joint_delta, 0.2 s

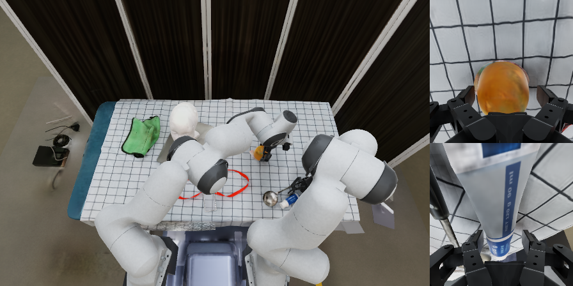R joints -26 21 -9 -140 20 121 -40, 273 -392 25, -36 54 -76, -84 -55 0, 53. L joints -42 55 -6 -72 15 118 -8, 511 -243 30, -1 19 -98, -100 2 1, 85. Camera -116 -35 1184, 50 3 -86, 6 -100 0

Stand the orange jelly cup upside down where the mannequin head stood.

R500502499507500496500501 L500506500512501496501500
